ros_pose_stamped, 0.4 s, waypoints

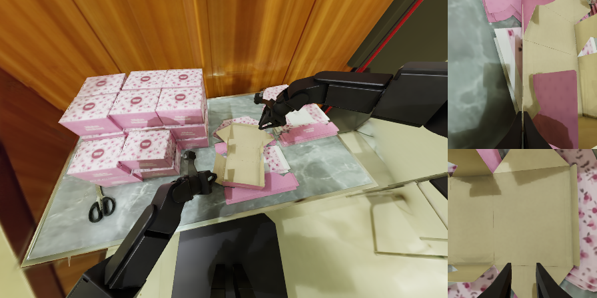R 576 -127 96, -2 47 -88, 98 -16 -10, 20. L 380 61 48, 49 -58 -64, -13 -78 61, 1. Base. Camera 220 25 518, 50 0 -86, 0 -100 0
right_pose: {position: {x: 0.5762, y: -0.1268, z: 0.0956}, orientation: {x: -0.746, y: -0.620, z: -0.149, w: 0.193}}
right_gripper: {position: 0.0203}
left_pose: {position: {x: 0.3797, y: 0.0607, z: 0.0482}, orientation: {x: 0.906, y: 0.025, z: 0.263, w: 0.330}}
left_gripper: {position: 0.0010}
base: {forward: 0.0000, left: 0.0000, turn_left: 0.000}

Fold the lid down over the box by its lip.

right_pose: {position: {x: 0.6234, y: -0.1399, z: 0.0832}, orientation: {x: -0.720, y: -0.641, z: -0.171, w: 0.205}}
right_gripper: {position: 0.0214}
left_gripper: {position: 0.0000}
base: {forward: 0.0000, left: 0.0000, turn_left: -0.002}
